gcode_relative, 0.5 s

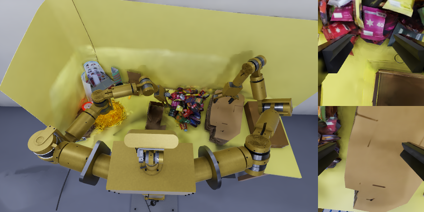R 442 -451 165, 4 3 -100, 1 -100 -3, 91. L 492 -106 68, 13 -47 -87, -99 1 -16, 62. Camera -174 -20 1198, 49 0 -87, 2 -100 1

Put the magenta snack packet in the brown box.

T2 G91 G1 X5.3 Y-9.6 Z-17.3 A0.1 B-0.1 C0.0 S60.7
